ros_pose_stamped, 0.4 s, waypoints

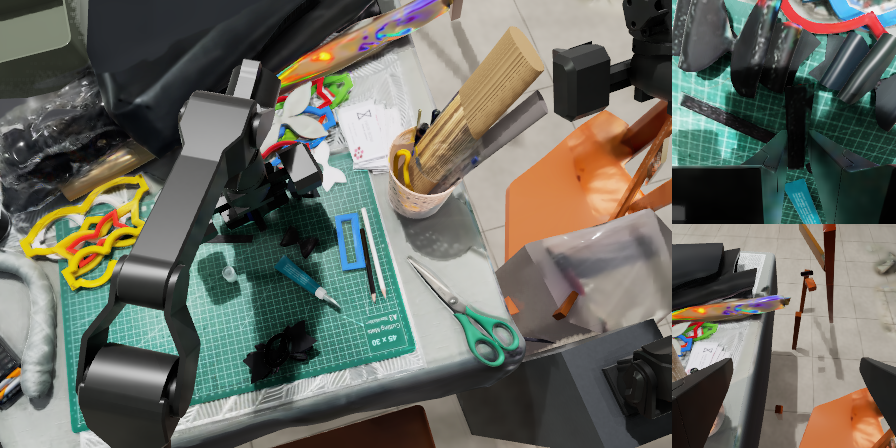R 350 -303 276, 76 2 -64, 3 -100 1, 86. L 375 93 40, -3 1 -100, 16 -99 -2, 12. Camera 96 72 778, 30 -10 -95, -32 -95 0
right_pose: {position: {x: 0.3502, y: -0.3032, z: 0.2757}, orientation: {x: -0.907, y: -0.014, z: -0.422, w: 0.003}}
right_gripper: {position: 0.0859}
left_pose: {position: {x: 0.3753, y: 0.0926, z: 0.0399}, orientation: {x: -0.997, y: -0.082, z: 0.013, w: 0.007}}
left_gripper: {position: 0.0116}

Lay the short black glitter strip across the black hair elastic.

right_pose: {position: {x: 0.3502, y: -0.3031, z: 0.2757}, orientation: {x: -0.906, y: -0.015, z: -0.423, w: 0.003}}
left_pose: {position: {x: 0.2830, y: 0.1055, z: 0.0715}, orientation: {x: -0.996, y: -0.084, z: 0.009, w: 0.002}}
left_gripper: {position: 0.0091}
